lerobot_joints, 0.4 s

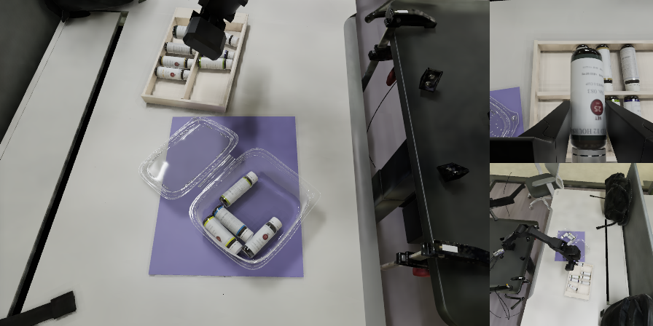R joints -13 131 107 -31 -2 -6, 565 -129 154, 57 -10 -82, -13 -99 3, 22. Camera 437 349 577, 5 -45 -89, -100 -7 -2
{"j1.pos": -13.5, "j2.pos": 131.2, "j3.pos": 107.3, "j4.pos": -31.0, "j5.pos": -2.0, "j6.pos": -6.1, "grip.pos": 25}

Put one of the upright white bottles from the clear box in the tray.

{"j1.pos": -11.5, "j2.pos": 146.4, "j3.pos": 123.2, "j4.pos": -30.8, "j5.pos": -0.5, "j6.pos": -5.2, "grip.pos": 20}
